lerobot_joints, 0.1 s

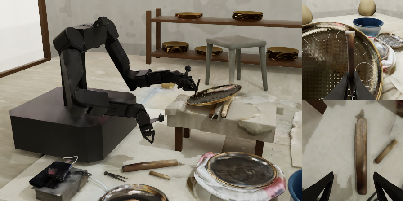R joints -37 37 67 -85 -58 -12 54, 437 -172 171, 24 23 -94, 52 -85 -8, 69. L joints 26 -11 -13 81 19 -13 -30, 603 132 368, 88 -40 -26, -41 -91 0, 9. Camera 985 -1669 963, -32 88 -34, 94 34 0
{"right_j1.pos": -36.5, "right_j2.pos": 36.7, "right_j3.pos": 66.9, "right_j4.pos": -84.6, "right_j5.pos": -57.7, "right_j6.pos": -11.7, "right_j7.pos": 54.3, "right_grip.pos": 69, "left_j1.pos": 26.0, "left_j2.pos": -11.2, "left_j3.pos": -12.5, "left_j4.pos": 81.3, "left_j5.pos": 19.3, "left_j6.pos": -13.4, "left_j7.pos": -30.2, "left_grip.pos": 9}

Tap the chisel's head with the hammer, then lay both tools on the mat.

{"right_j1.pos": -37.6, "right_j2.pos": 32.6, "right_j3.pos": 71.5, "right_j4.pos": -72.4, "right_j5.pos": -55.3, "right_j6.pos": -7.8, "right_j7.pos": 54.4, "right_grip.pos": 71, "left_j1.pos": 26.5, "left_j2.pos": -11.1, "left_j3.pos": -13.0, "left_j4.pos": 80.8, "left_j5.pos": 19.5, "left_j6.pos": -14.0, "left_j7.pos": -29.9, "left_grip.pos": 0}
